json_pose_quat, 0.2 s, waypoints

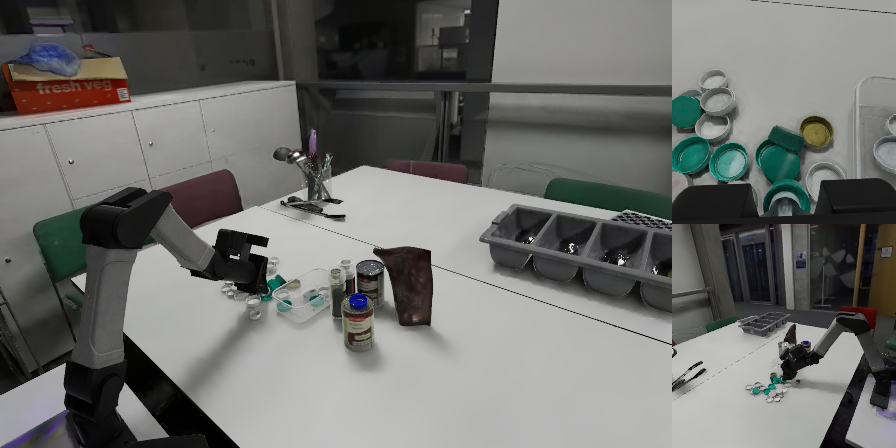R 465 152 29, 79 21 -58, 26 -97 0, 13. Camera -49 -652 640, 65 64 -41, 68 -73 -6
{"arm": {"position": [0.465, 0.152, 0.029], "rotation": [0.061, -0.881, -0.115, -0.454], "gripper": 0.013}}

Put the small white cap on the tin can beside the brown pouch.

{"arm": {"position": [0.466, 0.151, 0.048], "rotation": [0.063, -0.879, -0.117, -0.458], "gripper": 0.022}}
